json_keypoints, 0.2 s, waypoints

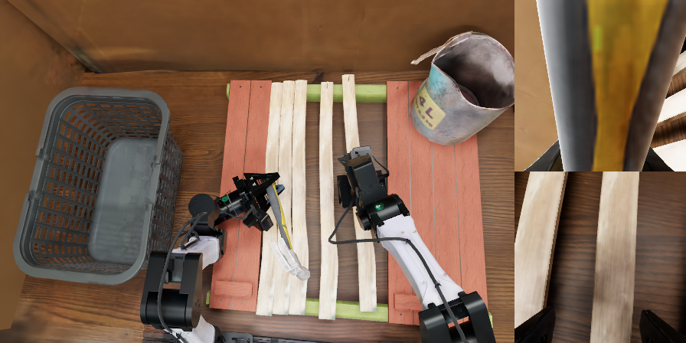R 410 -94 100, 48 11 -87, 15 -99 -4, 53. L 386 93 165, 47 -88 -1, -46 -23 -86, 38. Camera 156 7 1128, 26 13 -96, 4 -99 -13
{"right": {"points": [351.9, -107.5, 204.7, 404.4, -58.4, 101.9, 415.3, -130.5, 99.0]}, "left": {"points": [329.9, 198.9, 166.0, 372.9, 86.2, 140.0, 399.3, 99.7, 189.8]}}

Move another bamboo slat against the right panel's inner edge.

{"right": {"points": [347.7, -112.8, 184.9, 398.9, -73.0, 77.4, 404.1, -146.5, 78.0]}, "left": {"points": [329.6, 198.8, 165.9, 381.6, 90.6, 156.2, 390.8, 95.3, 173.3]}}
